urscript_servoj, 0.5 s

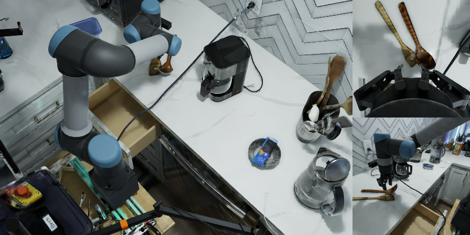R joints -164 -73 107 -124 -90 4, 486 281 113, -1 0 -100, 21 -98 0, 48. Camera -310 -706 1645, 36 38 -85, 73 -69 0
servoj([-2.8578, -1.2763, 1.8740, -2.1627, -1.5712, 0.0688])
rq_move(111)

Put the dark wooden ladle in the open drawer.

servoj([-2.9028, -1.1430, 1.6528, -2.0748, -1.5721, -0.4286])
rq_move(60)
